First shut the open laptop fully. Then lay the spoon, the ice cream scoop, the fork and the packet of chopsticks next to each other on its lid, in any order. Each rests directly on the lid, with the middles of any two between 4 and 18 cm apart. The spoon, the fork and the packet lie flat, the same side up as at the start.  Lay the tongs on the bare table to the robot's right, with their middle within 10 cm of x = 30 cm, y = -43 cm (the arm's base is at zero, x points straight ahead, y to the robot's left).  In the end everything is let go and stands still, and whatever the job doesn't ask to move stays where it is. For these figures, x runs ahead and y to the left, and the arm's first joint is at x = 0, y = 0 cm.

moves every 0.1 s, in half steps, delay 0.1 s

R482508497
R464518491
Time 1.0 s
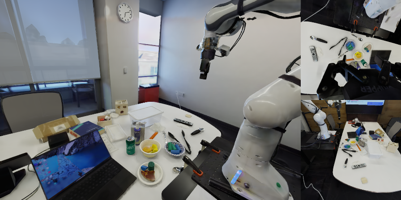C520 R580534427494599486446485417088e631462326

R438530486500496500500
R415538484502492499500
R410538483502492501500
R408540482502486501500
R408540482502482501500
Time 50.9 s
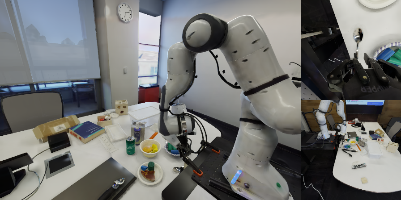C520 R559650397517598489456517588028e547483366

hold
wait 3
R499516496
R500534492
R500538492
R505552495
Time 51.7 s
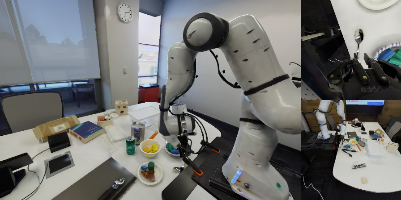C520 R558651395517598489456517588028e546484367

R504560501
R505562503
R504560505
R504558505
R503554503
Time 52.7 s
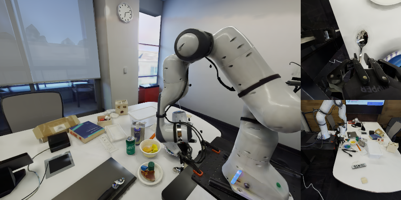C520 R560661394517598490456517588029e543493377

R502540501
R502538501
R502536499
R502536499
R502536499
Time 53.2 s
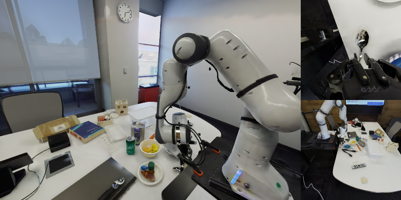C520 R560663394517598490456517588029e543496380

R502536499
R502534499
R502534499
R501534498
R501532498
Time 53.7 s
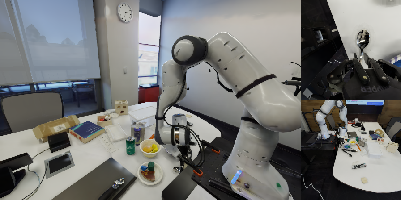C520 R560665394517598490456517588029e543497382

R503532497
R503532497498500501472
R503534497498500501472
R501532498498502501475e500534529
R502530499498502501485e496532522
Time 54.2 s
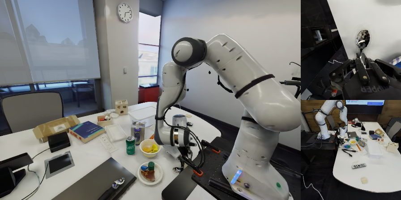C520 R561666394517598490456516588010e543499384

R499530498498502499490
R499530496498500499490
R499530496496500499490e494528516
R499530496e494528516
R499528496
R499528496
R499528496
R499528496
R499528496
R499526496
R499526496
R500500500500500500490
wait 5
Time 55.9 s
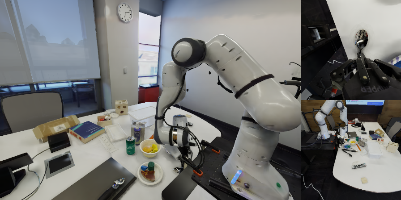C520 R561666395517598491455516588010e544499385

hold
hold
hold
hold
hold
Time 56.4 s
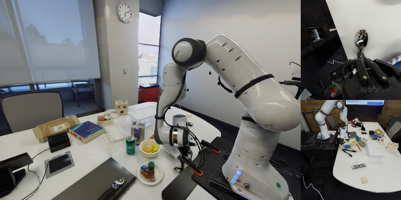C520 R561666395517598491456516588010e544499386

hold
hold
hold
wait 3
R493482504
R488462508
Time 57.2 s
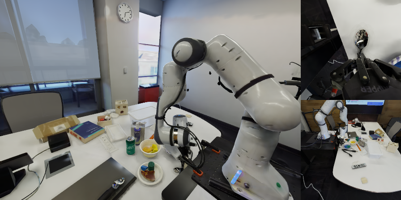C520 R561666395517598491456516588010e544497383

R464430506
R442398499
R406384484
R385380467
R386400455
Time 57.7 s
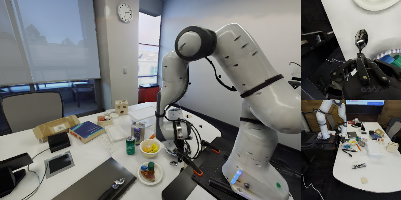C520 R550654398518598492455515588010e543488366

R398422453
R412442460
R441462475
R438472478496498501490
R425476477496494501490
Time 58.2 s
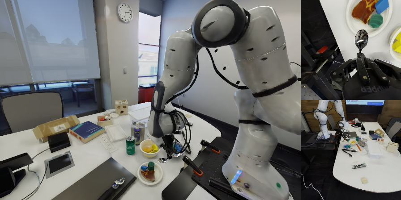C520 R535644391517598493455515588010e546479350

R409476471496490501490
R420478474496492501490
R417480471496490501490
R417482469496488499490
R407484465496484499490
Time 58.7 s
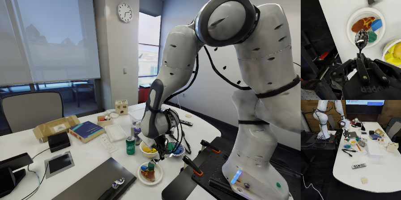C520 R522642386517598493449515585010e547479345

R425488475498488499490
R422492474498488499490
R420496474499486496490
R409498471499484496490
R425500477501486496490
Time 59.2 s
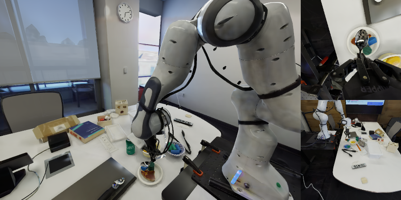C520 R508639379517598493442516580010e546480341

R421504476501486496490
R418506475501484496490
R407506470499482496490
R425506477499486496490
R420508474499486496490
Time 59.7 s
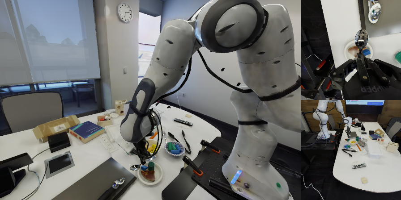C520 R495639374517598494434516574010e543483337

R415512471501486496490
R405512464501482496490
R421512470501486496490
R419516468499486496490
R415520470499484496490
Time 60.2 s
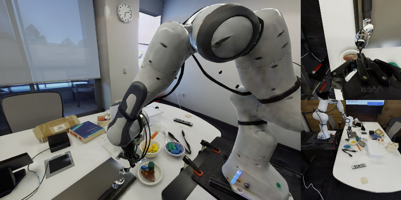C520 R482640369518598496429516568010e540488334

R404522468499482496490
R422520474499486496490
R420526472500486494490
R415532471500488494490
R404536468498486494490
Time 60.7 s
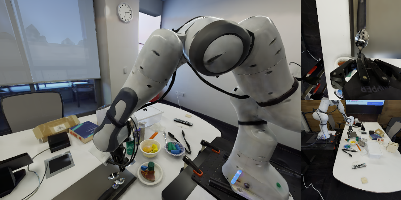C520 R469642365518598498423516562010e535495332

R422532474499490496490
R423542476499492496490
R425550477499496496490
R423552476499496496490
R432556477
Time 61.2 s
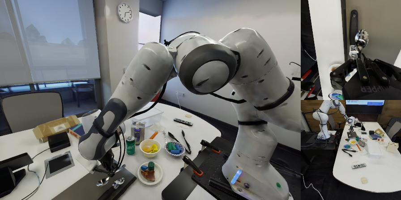C520 R457647361518598499421515559010e530505332

R445556480
R455552481496498495490
R462546483496498495490
R469532486
R475528486
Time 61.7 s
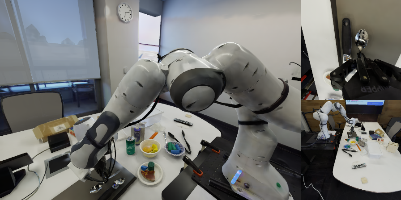C520 R451655360519598499421516559010e526515332

R481524484
R483524482
R485526481
R487524483
R488522485
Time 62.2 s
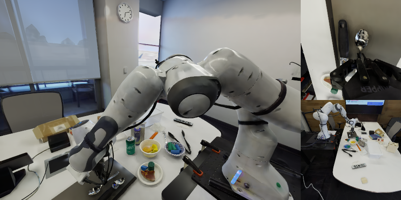C520 R449658360519598500421516559010e525519333

R489520484
R489514484
R489510484
R489508482
R491508482
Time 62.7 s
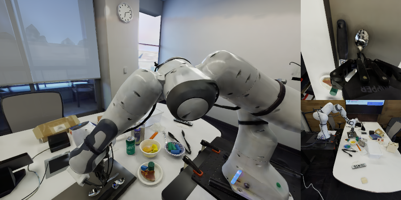C520 R449660360519598500421516559010e525521333

R491508482
R492508486
R493506491498498499516
R497504497498500501516
R499502498500500500516
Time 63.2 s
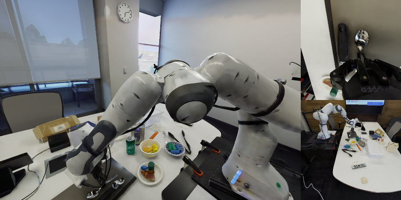C520 R448661358520598499420517558019e525522334

R500500500500500500507
hold
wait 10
R501478504
R503458510
R517428533
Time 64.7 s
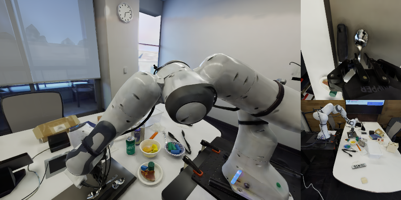C520 R447661359520598499421517558026e525521334

R535402553
R564392574496498501500
R587390584495496504500
R597404575493496506519
R595422565492496508519
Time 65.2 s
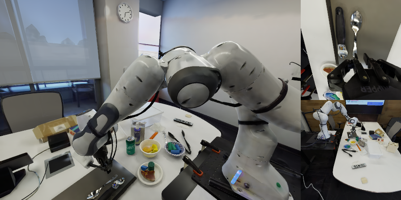C520 R454646373520598499421517559029e528510337

R590434554492494510516
R567454531494494510506
R565458532494494510500
R564458536495494512500
R569454547495494514500
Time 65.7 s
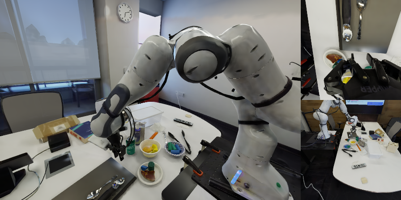C520 R466638383517598496420516558045e533497341

R558460536495494512500
R561458539495494512500
R561458541495494512500
R568456550495494514500
R556462537495496512500
